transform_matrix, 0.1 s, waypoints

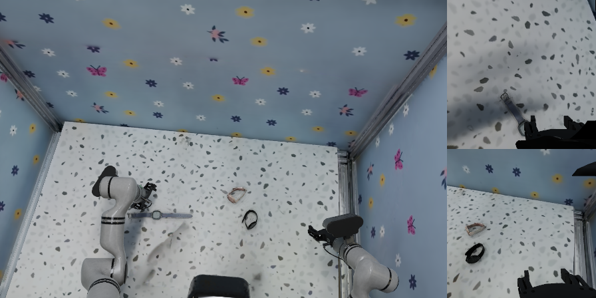R 336 -316 139, 54 17 -82, 27 -96 -1, 62. L 420 258 80, 25 -7 -97, 86 -45 25, 56. Camera 39 3 1305, 43 1 -90, 5 -100 2
right matrix: 0.793 0.272 0.545 0.336 0.217 -0.962 0.165 -0.316 0.569 -0.013 -0.822 0.139; gripper: 0.062
left matrix: 0.451 0.858 0.248 0.420 0.891 -0.449 -0.066 0.258 0.055 0.251 -0.967 0.080; gripper: 0.056

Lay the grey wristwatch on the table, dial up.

left matrix: 0.276 0.951 0.143 0.404 0.961 -0.273 -0.041 0.246 0.000 0.149 -0.989 0.070; gripper: 0.053
